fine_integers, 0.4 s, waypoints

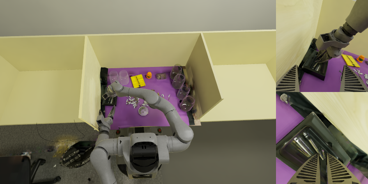R 539 267 28, 26 24 -93, 71 61 36, 17. L 348 265 157, 92 1 -39, 14 -94 30, 119. Camera -121 33 1352, 46 -2 -89, -4 -100 0
53856,26716,2790,12250,26924,5036,1728,34811,26465,15728,24435,4244,16283,11908

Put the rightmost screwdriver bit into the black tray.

53477,26378,3978,12243,26901,5051,1808,34811,26465,15728,24435,4244,16283,11907
